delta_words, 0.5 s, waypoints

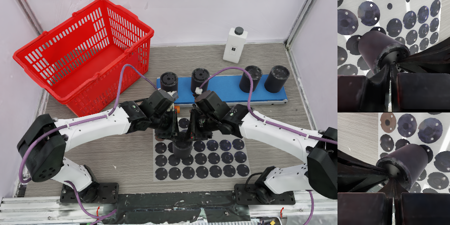R 46 828 373, -54 80 27, 84 52 14, 0. L 17 828 377, 56 79 23, 83 -53 -20, 0. Camera 945, -2 87 50, 100 2 0

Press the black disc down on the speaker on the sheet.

R left 2 up 31 away 3 tipaway 5 tipleft 4 L up 30 away 1 tipaway 3 cw 1 tipright 4
